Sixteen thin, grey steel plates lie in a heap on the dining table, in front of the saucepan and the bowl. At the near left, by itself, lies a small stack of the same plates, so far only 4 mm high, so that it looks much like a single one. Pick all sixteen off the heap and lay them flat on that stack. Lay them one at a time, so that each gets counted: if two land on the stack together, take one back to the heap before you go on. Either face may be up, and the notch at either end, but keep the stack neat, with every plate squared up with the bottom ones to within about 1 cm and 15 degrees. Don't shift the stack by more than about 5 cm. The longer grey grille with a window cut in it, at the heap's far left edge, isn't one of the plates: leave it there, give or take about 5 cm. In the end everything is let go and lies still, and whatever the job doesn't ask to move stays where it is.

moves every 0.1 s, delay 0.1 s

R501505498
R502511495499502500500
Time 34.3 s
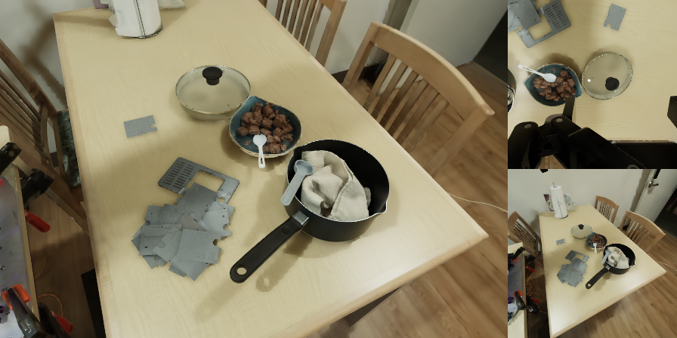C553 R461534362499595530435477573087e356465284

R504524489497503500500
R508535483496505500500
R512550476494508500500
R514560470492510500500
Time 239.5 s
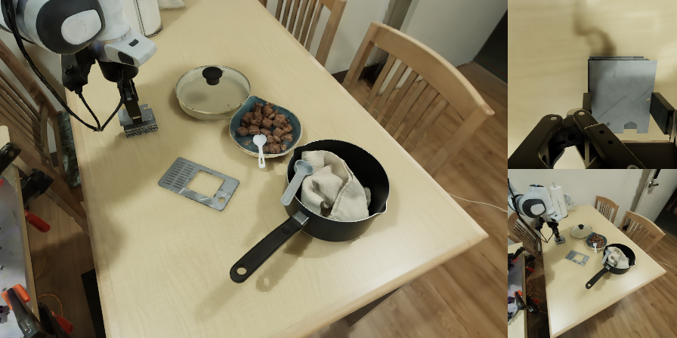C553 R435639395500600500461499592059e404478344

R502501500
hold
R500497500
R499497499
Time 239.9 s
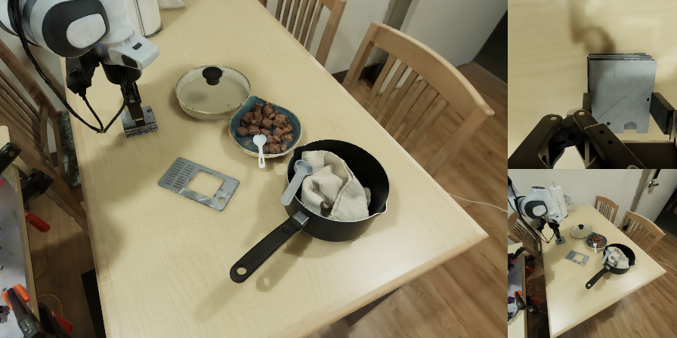C553 R436641395499600500462500592059e406479345

R499497499
R499497499
R499497499
R499497499
R499497499
R499497499
R498498499
R498498498
R498499497
R498499497
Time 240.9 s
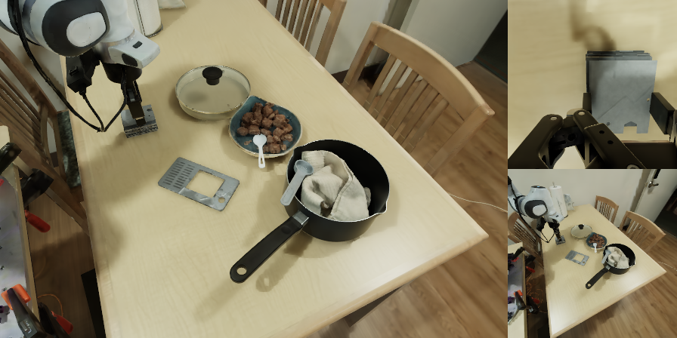C553 R436640396500600501462499592059e405479345

R498500498
R499500499
hold
hold
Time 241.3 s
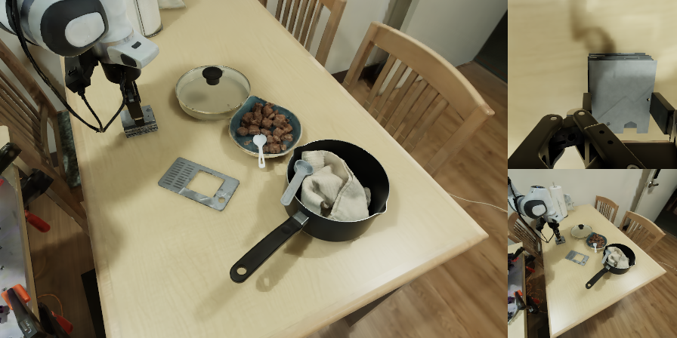C553 R436640395500600500462499592059e405479345

hold
R500503500
R500506501
R500507501
R500507501
R500508501499500500528
R500508501499500500528
R500505501499500500528
R501502501499500500520
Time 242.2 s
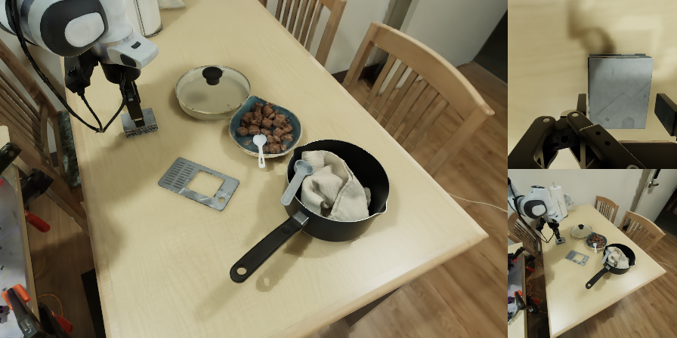C553 R435640395500600500462499592072e405479345

R501490501499500500511
R501477501
R501460500
R500446499
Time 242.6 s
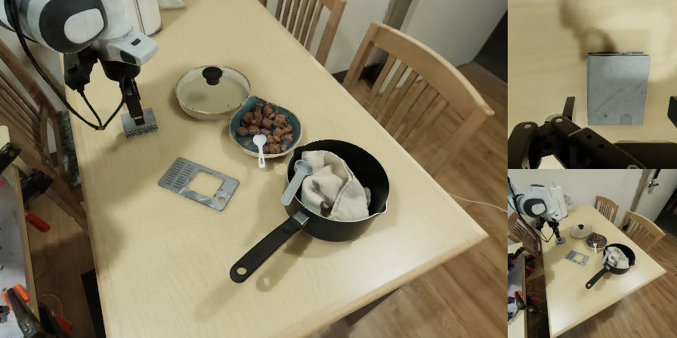C553 R436638396500600500462500592087e404477343

R499445498
R498450496
R497464495
R496477495
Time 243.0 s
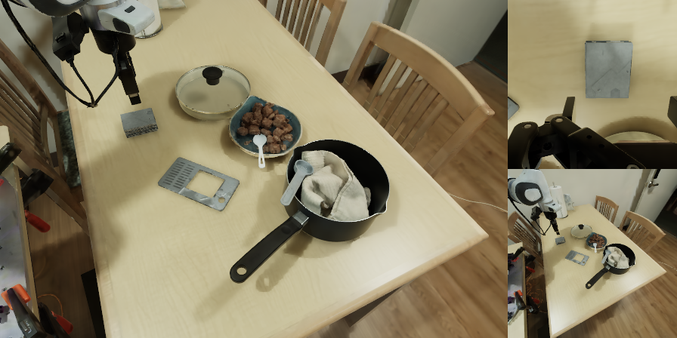C553 R437622397500600500462500592087e398470333

R496490495
R497498497
R498502498
R499503499
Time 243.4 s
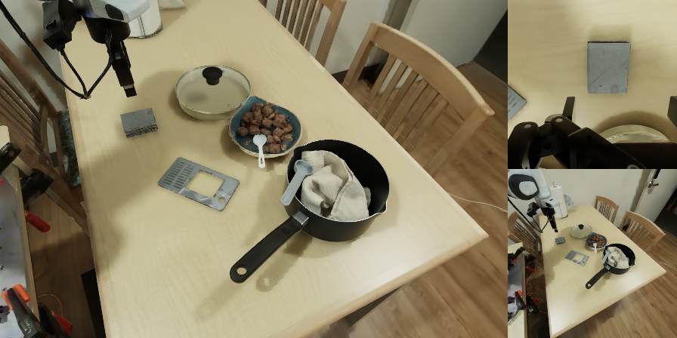C553 R436618395500600501462500592087e395467328

R499502500
R499502500
R500502501
R500502501
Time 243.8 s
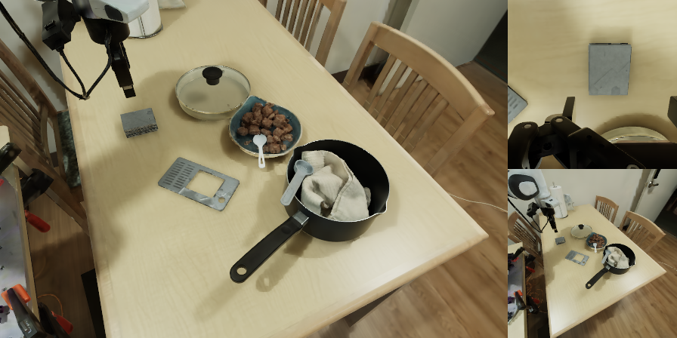C553 R435618395500600500461500592087e395467328

R501502501
R501501501
R501501502
R501501502
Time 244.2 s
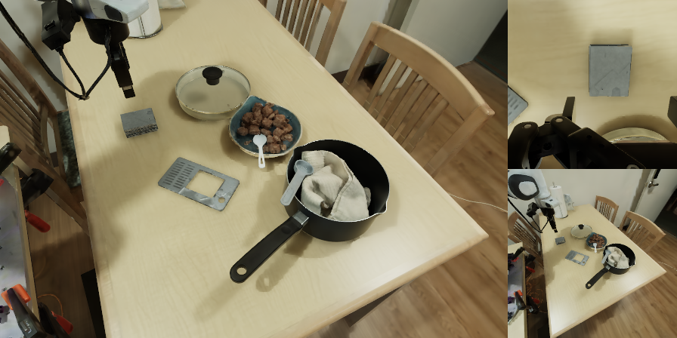C553 R435618395500600500461500592087e395467328

R501501502
R501501502
R501501502
R501502502
R500502501
R500501501
hold
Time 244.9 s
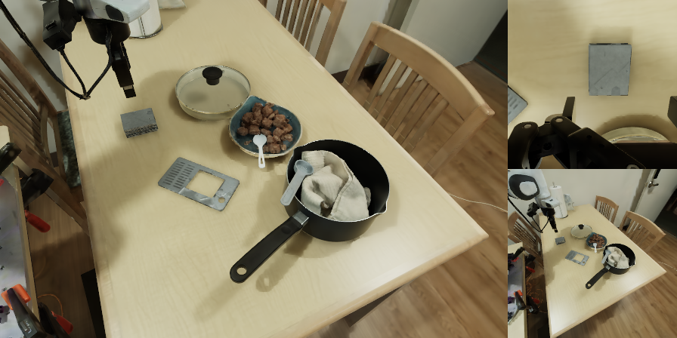C553 R436618395500600499462500592087e395467329

hold
hold
hold
hold
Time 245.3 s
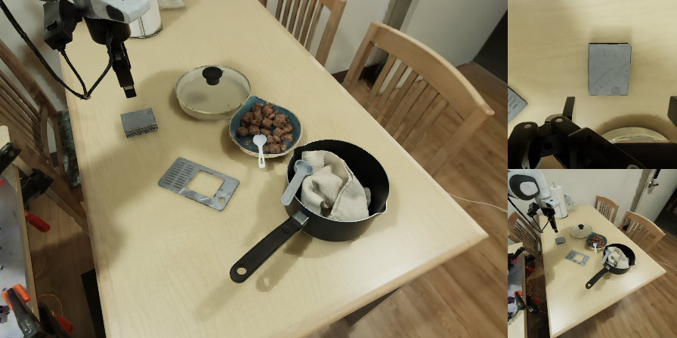C553 R436618395500600499462500592087e395468329

done
